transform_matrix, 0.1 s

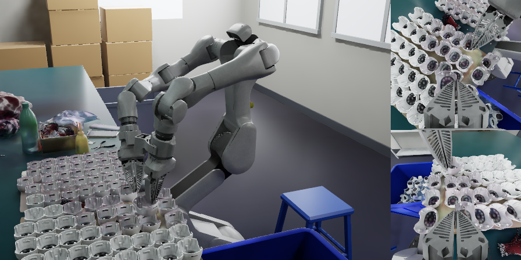R 277 303 117, 6 57 -82, 99 -11 0, 3. L 260 468 164, 14 -20 -97, -83 -56 0, 3. Base. Camera 548 1662 847, -32 -88 -34, -94 34 0
right matrix: 0.086 0.994 0.060 0.277 0.813 -0.105 0.573 0.303 0.576 0.000 -0.817 0.117; gripper: 0.003
left matrix: 0.548 -0.826 0.136 0.260 -0.801 -0.564 -0.200 0.468 0.242 0.001 -0.970 0.164; gripper: 0.003
base: 0.000 0.000 0.000

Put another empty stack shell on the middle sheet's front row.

right matrix: 0.087 0.994 0.062 0.277 0.813 -0.107 0.572 0.303 0.576 0.001 -0.818 0.100; gripper: 0.000
left matrix: 0.547 -0.826 0.136 0.260 -0.801 -0.564 -0.201 0.468 0.242 0.001 -0.970 0.164; gripper: 0.000
